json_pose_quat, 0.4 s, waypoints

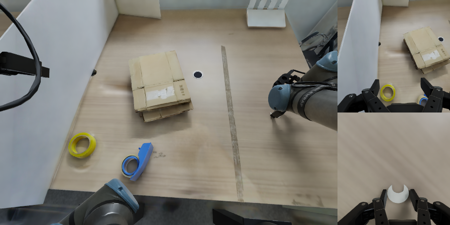R 506 -430 13, 0 0 -100, 70 -72 0, 52. L 373 361 414, 48 1 -88, -2 -100 -2, 88. Camera 155 15 677, 44 7 -89, 7 -100 -5
{"right": {"position": [0.506, -0.430, 0.013], "rotation": [0.002, -0.927, -0.376, 0.000], "gripper": 0.052}, "left": {"position": [0.373, 0.361, 0.414], "rotation": [0.006, -0.968, 0.012, -0.249], "gripper": 0.088}}

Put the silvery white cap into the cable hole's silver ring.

{"right": {"position": [0.505, -0.431, 0.011], "rotation": [0.002, -0.926, -0.377, 0.001], "gripper": 0.051}}
